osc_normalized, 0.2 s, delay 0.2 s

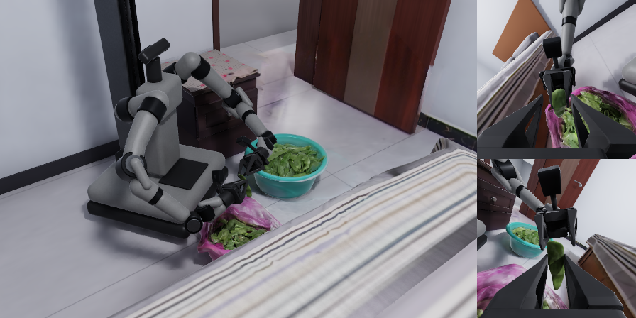R 409 -160 345, 31 95 9, 83 -31 47, 27. L 405 -139 371, -25 -95 -18, -74 31 -60, 47. Camera 827 -1398 1346, -27 78 -56, 94 33 0

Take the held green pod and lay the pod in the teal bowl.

[0.000, 0.000, 0.000, 0.000, 0.000, 0.000, 0.48, -0.004, -0.009, -0.003, -0.002, -0.012, 0.004, 0.04]
